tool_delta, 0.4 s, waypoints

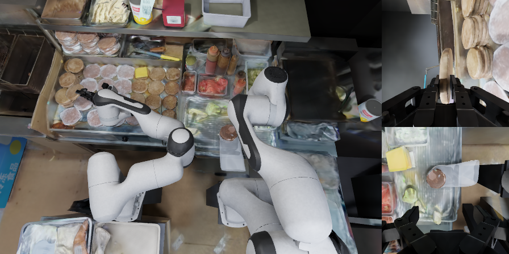R 257 855 354, -1 100 0, -5 0 -100, 85. L -572 1003 541, -93 14 34, 13 99 -6, 16. Camera 1313, 2 94 33, 100 -2 0

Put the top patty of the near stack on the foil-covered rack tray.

L561491320505541505500
